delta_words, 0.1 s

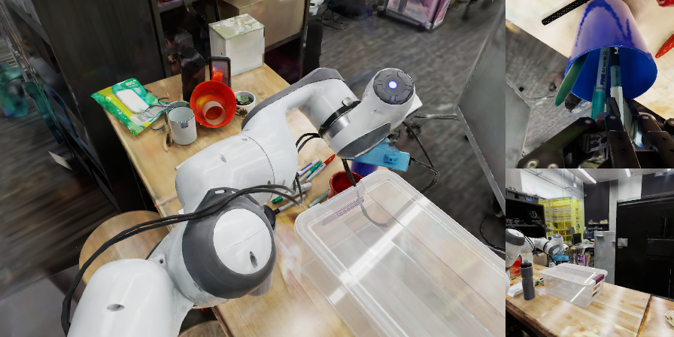R 294 657 717, 16 84 52, -95 0 30, 11. Camera 772, 0 73 68, 100 0 0

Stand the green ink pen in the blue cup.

R right 0 close 8
